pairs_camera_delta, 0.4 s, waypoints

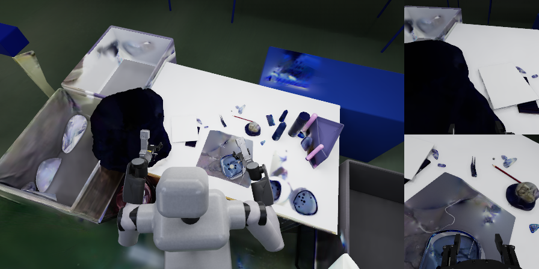R 225 101 1325, -12 -29 95, 95 -32 1, 58. L -285 55 1306, 7 -40 91, 100 8 -4, 70. Camera 1335, 0 -50 -87

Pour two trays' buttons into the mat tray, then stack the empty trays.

R: position x=+37 y=+38 z=-1 rotation rx=-3.9 ry=+2.4 rz=-6.9 grip=-10
